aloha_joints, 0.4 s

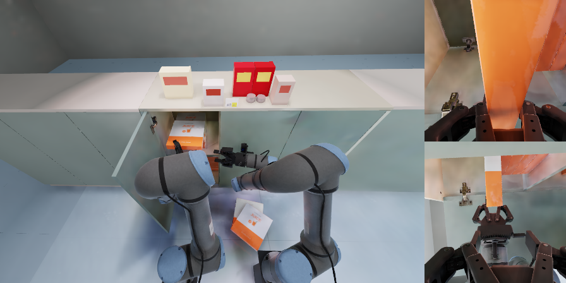R joints -66 -120 -123 56 144 87, 476 71 163, 21 97 -7, -7 -6 -100, 68. L joints -75 -114 -138 70 103 90, 557 306 166, 88 47 -4, -5 0 -100, 37. Camera -55 53 876, 67 4 -75, 3 -100 -3
[-1.312, -1.990, -2.406, 1.215, 1.798, 1.567, 0.42, -1.157, -2.094, -2.149, 0.984, 2.506, 1.519, 0.77]

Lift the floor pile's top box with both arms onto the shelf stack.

[-1.381, -2.097, -2.172, 1.087, 1.886, 1.564, 0.07, -1.393, -1.910, -2.389, 0.548, 2.634, 1.051, 0.78]
